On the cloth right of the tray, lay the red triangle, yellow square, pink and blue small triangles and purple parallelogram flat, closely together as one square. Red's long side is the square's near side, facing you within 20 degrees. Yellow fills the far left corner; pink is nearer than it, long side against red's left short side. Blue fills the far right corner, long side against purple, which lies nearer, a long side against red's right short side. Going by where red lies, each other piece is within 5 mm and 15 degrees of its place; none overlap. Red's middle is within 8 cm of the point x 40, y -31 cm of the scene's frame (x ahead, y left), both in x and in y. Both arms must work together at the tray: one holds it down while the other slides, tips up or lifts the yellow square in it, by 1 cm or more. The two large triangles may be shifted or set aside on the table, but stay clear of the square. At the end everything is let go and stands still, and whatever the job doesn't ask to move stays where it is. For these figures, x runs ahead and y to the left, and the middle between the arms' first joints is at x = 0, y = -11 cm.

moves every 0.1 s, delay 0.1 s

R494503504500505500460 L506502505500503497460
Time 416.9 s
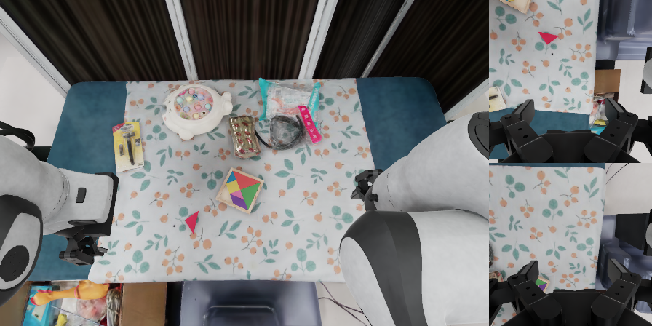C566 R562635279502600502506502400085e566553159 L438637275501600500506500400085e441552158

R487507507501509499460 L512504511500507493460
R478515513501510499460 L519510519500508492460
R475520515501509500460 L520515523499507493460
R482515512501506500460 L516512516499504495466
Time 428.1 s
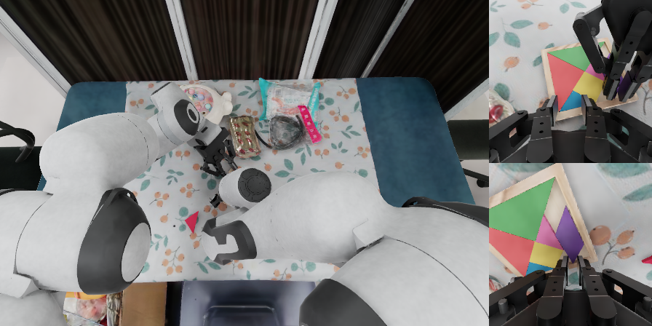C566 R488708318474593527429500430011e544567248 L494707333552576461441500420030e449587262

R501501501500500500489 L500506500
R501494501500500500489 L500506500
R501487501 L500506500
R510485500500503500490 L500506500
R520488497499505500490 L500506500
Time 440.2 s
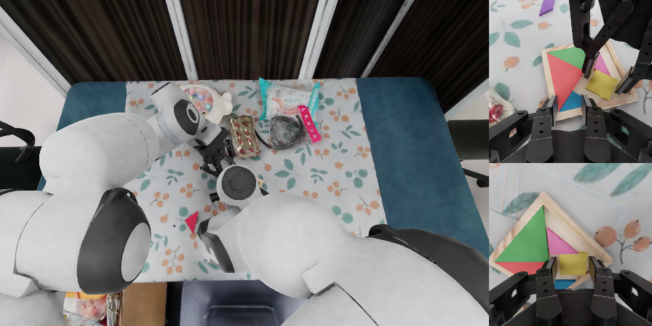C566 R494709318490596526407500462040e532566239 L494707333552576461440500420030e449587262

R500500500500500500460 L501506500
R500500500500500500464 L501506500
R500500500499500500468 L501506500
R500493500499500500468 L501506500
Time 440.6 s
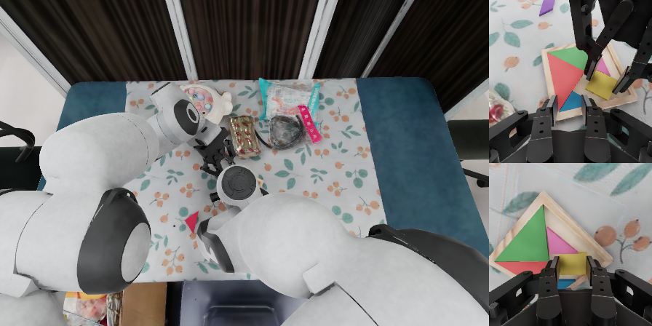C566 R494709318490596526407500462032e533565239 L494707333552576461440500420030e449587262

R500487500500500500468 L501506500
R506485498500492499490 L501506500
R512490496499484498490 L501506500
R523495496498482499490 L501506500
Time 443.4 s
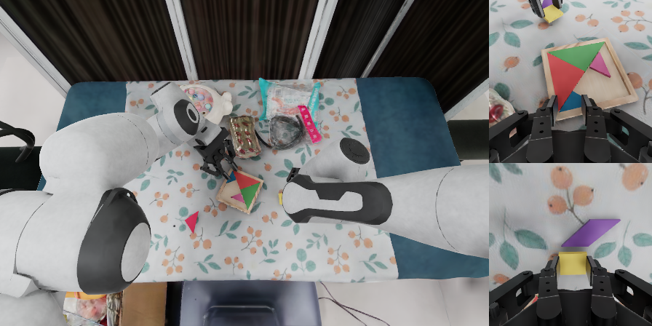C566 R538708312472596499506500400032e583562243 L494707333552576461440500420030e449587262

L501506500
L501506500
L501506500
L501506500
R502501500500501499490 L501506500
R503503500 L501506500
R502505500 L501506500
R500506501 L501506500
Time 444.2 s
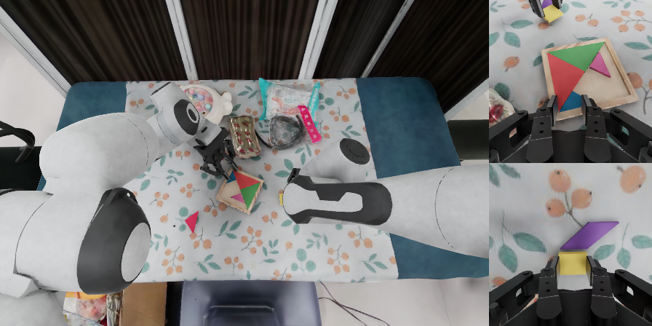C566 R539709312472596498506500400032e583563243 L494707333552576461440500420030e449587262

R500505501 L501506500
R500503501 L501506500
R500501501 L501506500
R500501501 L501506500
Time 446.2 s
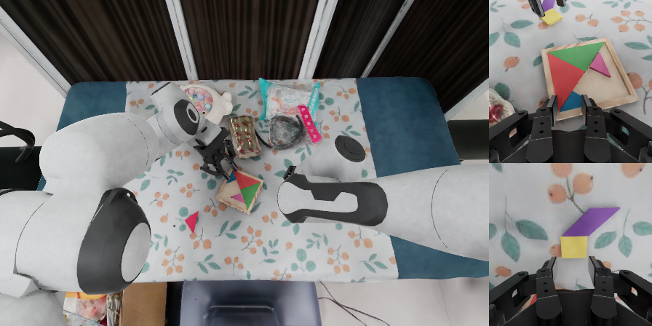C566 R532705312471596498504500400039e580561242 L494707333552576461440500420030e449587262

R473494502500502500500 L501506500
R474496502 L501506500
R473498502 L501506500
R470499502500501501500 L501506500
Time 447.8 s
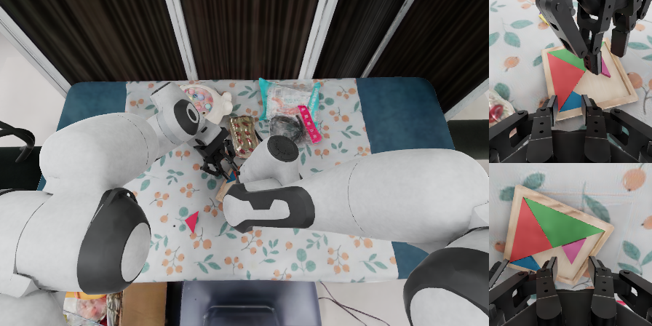C566 R498705313469595500501500400039e566566250 L494707333552576461440500420030e449587262

R493503501 L501506500
R494504501 L501506500
R496502501 L501506500
R498500501 L501506500
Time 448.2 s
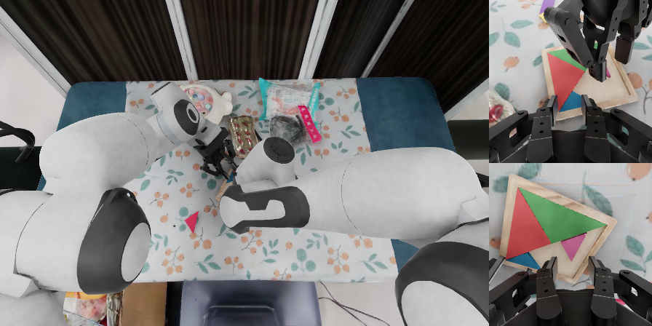C566 R495707313468595500500500400039e565567251 L494707333552576461440500420030e449587262

L501506500
L501506500
L501506500
L501506500
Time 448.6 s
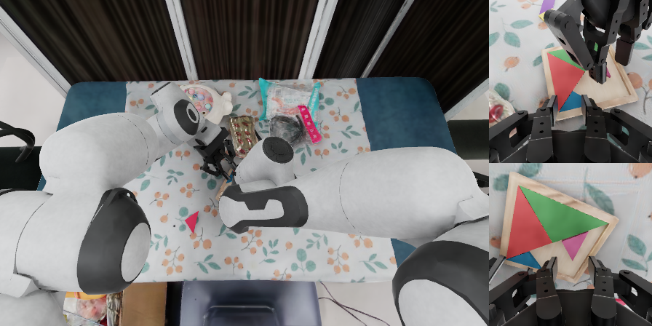C566 R495707314468595500500500400039e565567252 L494707333552576461440500420030e449587262

L501506500
L501506500
L501506500
R500499500500501500478 L501506500
R500500500500501500478 L501506500
R500500500500501500482 L501506500
R500501501500501500491 L501506500
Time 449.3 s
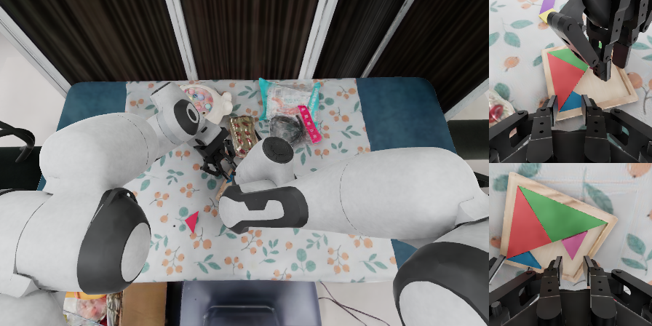C566 R495707314468595500499500400018e565567251 L494707333552576461440500420030e449587262

R500503501 L501506500
R500506501 L501506500
R500506501 L501506500
R499505501 L501506500
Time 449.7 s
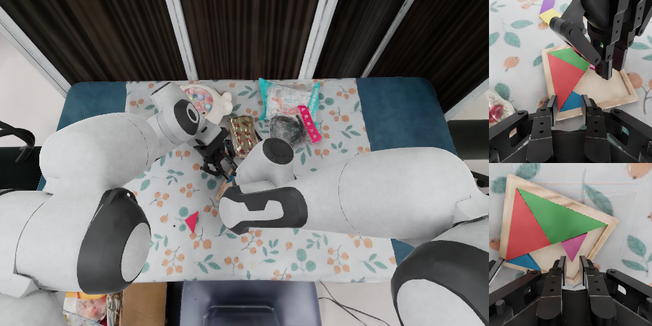C566 R496708313468595500499500400018e564567252 L494707333552576461440500420030e449587262

R500504501 L501506500
R499503501 L501506500
R499502501 L501506500
R500501502 L501506500
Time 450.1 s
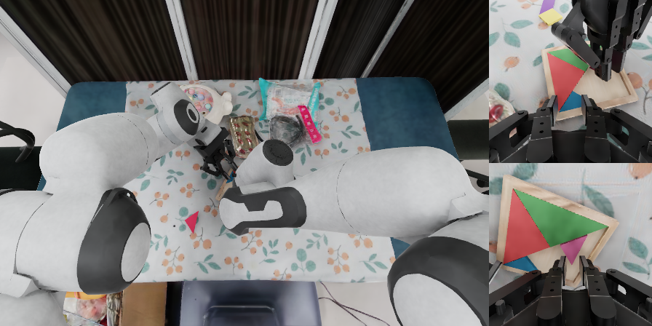C566 R496709313468595500499500400018e564568253 L494707333552576461440500420030e449587262

L501506500
L501506500
L501506500
L501506500
L501506500
L501506500
R500500500500500500482 L501506500
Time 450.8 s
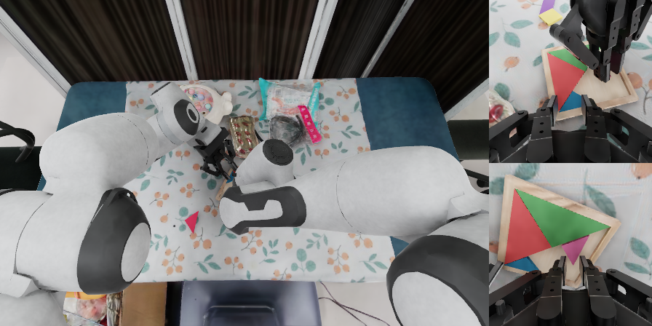C566 R496709314468595500499500400018e564568253 L494707333552576461440500420030e449587262

R500500500500500500482 L501506500
R500499500500500500486 L501505500
R500499500500500500488 L501505500
R500493500500500500488 L501501500
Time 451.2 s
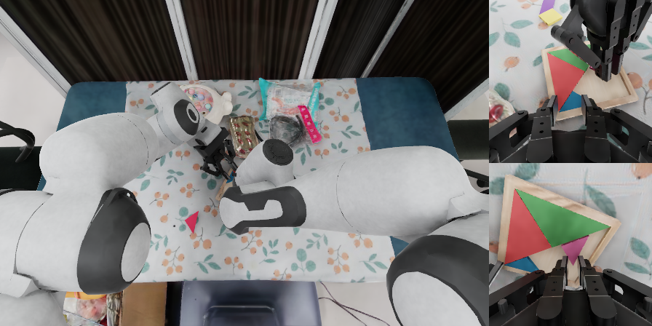C566 R496709314468595500499500400012e564568252 L494707333552576461440500420030e449586262

R500487499500500500488 L501497500
R505486497500492500490 L495491496502493503500
R511490494499484500490 L488486493505486507500
R519495492499482500490 L479483484506483508500
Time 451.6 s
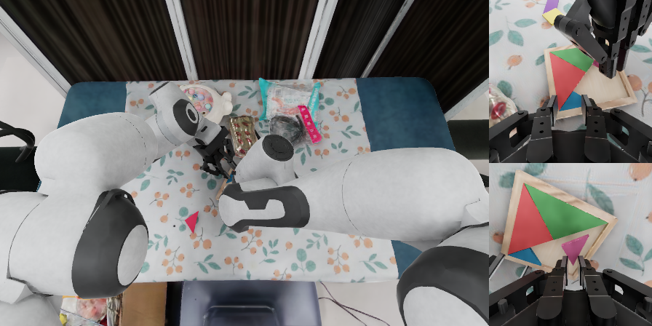C566 R497705313469595496511500401012e566566250 L492704333551580469449499414030e449581258

R522495493500483500490 L476483480505484508500
R512496493500490500490 L485493488503491505500
R513497492499490500490 L484493489503491505500
R518497491500485500490 L481492487503487507500
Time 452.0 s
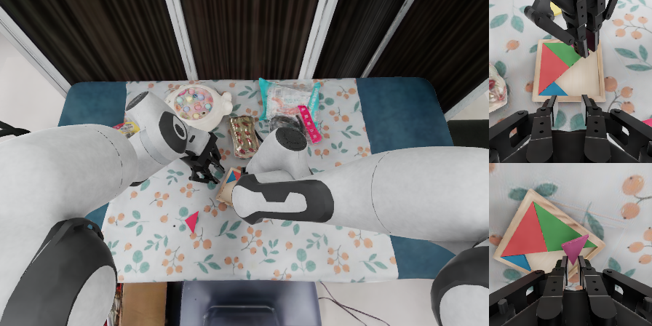C566 R504704311470595490530500405012e572565249 L485699327548585481464499407030e448567247

R518497493499490500490 L481491486503490506500
R519498494500490500490 L482489483502490506500
R516499489500484500490 L479493487502486507500
R514499492500490500490 L481496487502491506500
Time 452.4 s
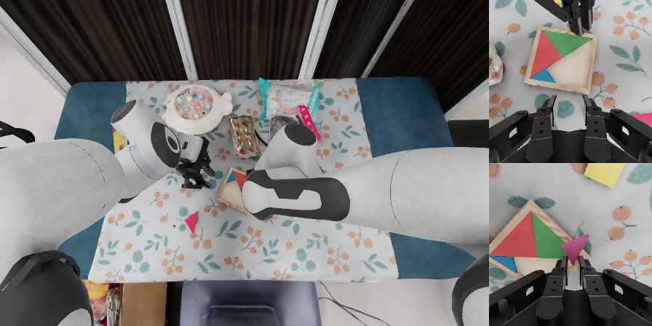C566 R511703307473595484549499413012e576564247 L476695321541591492482499402030e448560238

R519499494500490500490 L481492484501491506500
R519500491500484500490 L477493488501486508500
R514500492499490500490 L481496488501491506500
R517500495500490500490 L482494483501491506500
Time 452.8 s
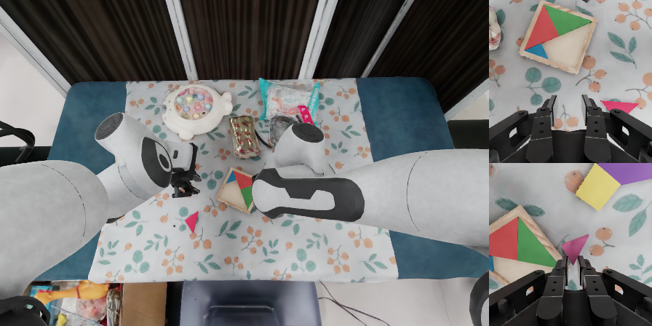C566 R519704305476595479562499421012e579564246 L468692314534594498496500400030e447555230

R519502491501484500490 L477495486500486508500
R525503488500482500490 L468495479500484511500
R527504489500482500490 L470493477499484510500
R521504490500484500490 L473496482499485509500
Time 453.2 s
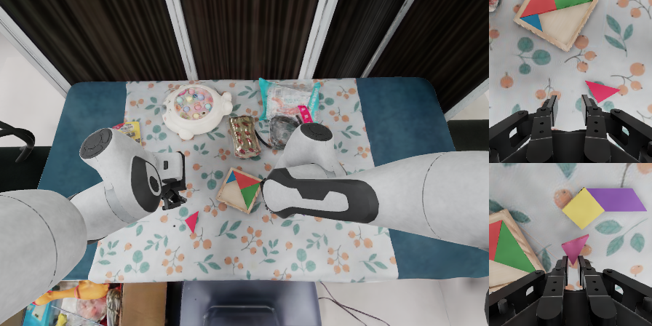C566 R529705302481595474580499440012e582564245 L457690307522597503519499402030e445551221

R514504493500487500490 L477499484499488508500
R511504495500489501490 L481500487499491506500
R506502497499494500490 L491499494500495503500
R504502499500494500490 L493500495499495503500
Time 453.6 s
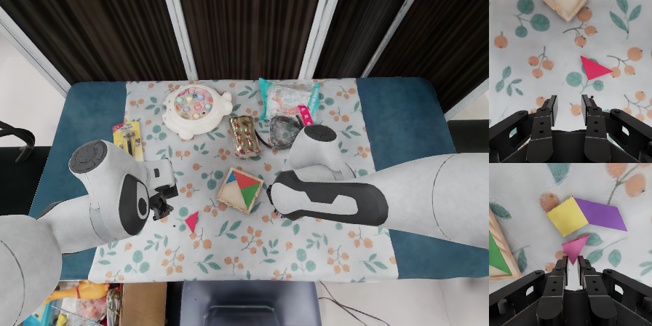C566 R534707300485595471588499453012e583564245 L450689302514599504531500405030e443548216

R502502499500492500490 L492502494499493504500
R502502498500493500490 L489502493499493505500
R503502499500494501490 L491500494499494503500
R503501500500494500490 L493500495499495503500
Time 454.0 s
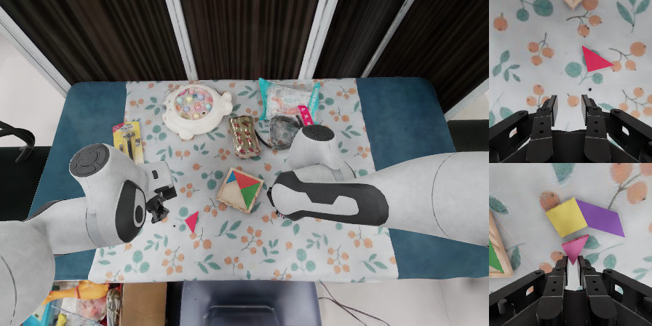C566 R534707299488595470593500463012e584564245 L447690300508600503540500409030e442548214

R501501499500497500490 L496500497499497502500
L496501497499494503500
L495503496498490505500
L494504496497489506500
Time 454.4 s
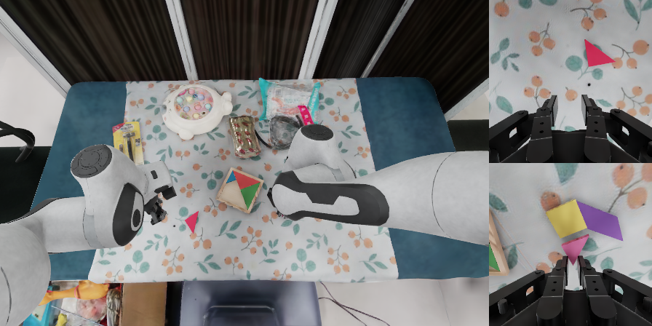C566 R535707299489595470594500465012e584565245 L445691298503600501549500413030e442548214

L497502498498494504500
hold
hold
hold
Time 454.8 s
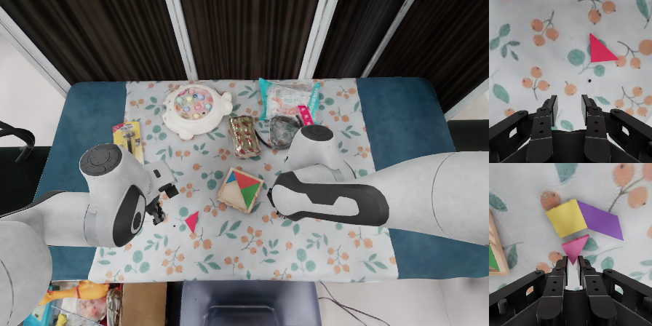C566 R535708299489595470594500465012e584565245 L444691298500600500553500415030e442548215

hold
hold
R500501501
R499503502500499501490
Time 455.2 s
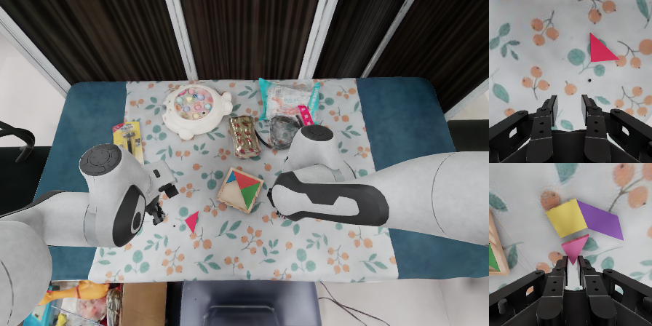C566 R535708299489595470594500465012e584565246 L444691298500600500553500415030e442548215

R499505502
R500507502
R501505501
R500503501
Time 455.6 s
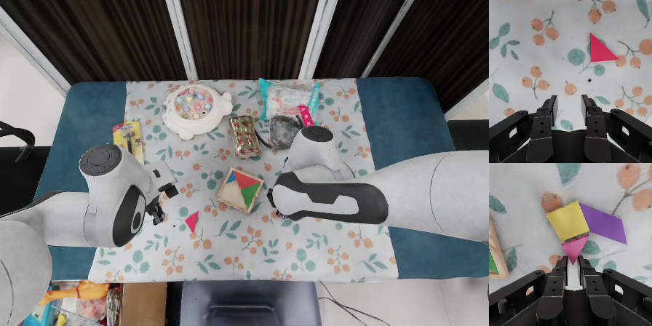C566 R535710299488595470594501466012e584566247 L444691298500600500553500415030e442548215

R500500502
R501500503
R501500502
hold
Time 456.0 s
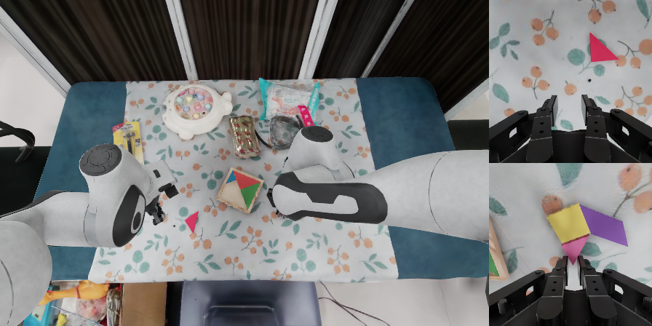C566 R535710300488595470594501465012e584566247 L444691298500600500553500415030e442548215

hold
hold
R500500500499500499514
R500500500499500499507
R500494501500499500507
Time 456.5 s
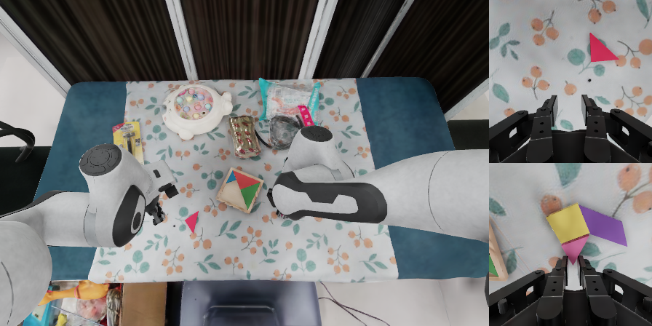C566 R534710300489594469594500466020e584566247 L444691298500600500553500415030e442548215

R501488500
R492485506501505500500
R482486511501509499500
R472492517501509499500
